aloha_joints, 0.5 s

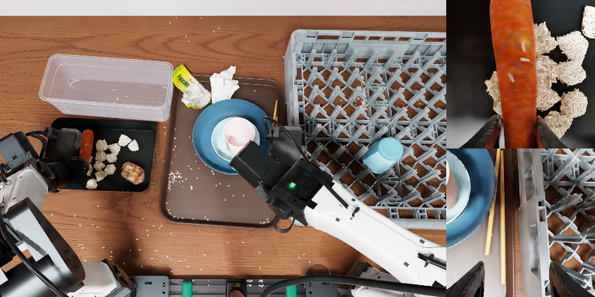R joints 50 80 58 -55 31 47, 247 -102 157, 50 -19 -84, -10 -98 17, 44. L joints 34 91 42 -24 22 35, 285 371 48, 44 -14 -89, -11 -99 10, 22. Camera 16 29 913, 34 0 -94, 0 -100 0
[0.595, 1.589, 0.739, -0.413, 0.391, 0.609, 0.23, 0.873, 1.401, 1.011, -0.955, 0.534, 0.829, 0.45]

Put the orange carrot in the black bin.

[0.593, 1.597, 0.716, -0.401, 0.408, 0.608, 0.00, 0.941, 1.500, 0.903, -0.764, 0.605, 0.932, 0.45]
